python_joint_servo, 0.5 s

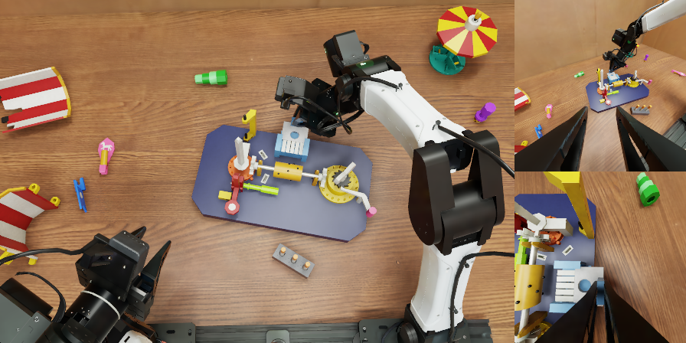R joints 15 122 92 -45 -27 -60, 424 -54 72, 9 50 -86, 98 -20 -1, 8. L joints 53 28 53 -97 65 72, 141 182 280, 80 -45 -41, -50 -87 -2, 39. Camera 30 36 886, 33 -1 -94, -2 -100 0
right.servo_j([0.264, 2.129, 1.602, -0.789, -0.475, -1.040])
right.gripper.move(0.008)
left.servo_j([0.917, 0.488, 0.919, -1.688, 1.133, 1.259])
left.gripper.move(0.039)

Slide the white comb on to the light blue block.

right.servo_j([0.266, 2.123, 1.593, -0.796, -0.460, -1.034])
right.gripper.move(0.022)
left.gripper.move(0.040)
